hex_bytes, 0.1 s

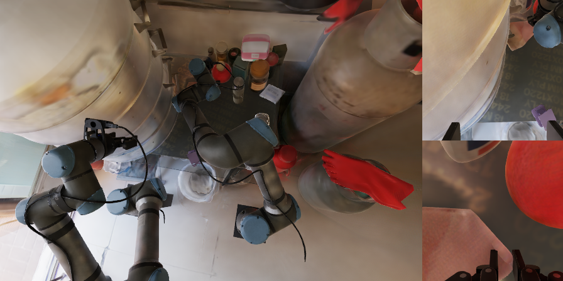R -126 1157 606, 13 98 16, 99 -13 -3, 19. L -418 766 219, 10 88 47, 98 -1 -18, 88. Camera 1715, -11 96 24, 99 11 0

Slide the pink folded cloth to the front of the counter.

8037FF804800800800FFE800800800800800800000
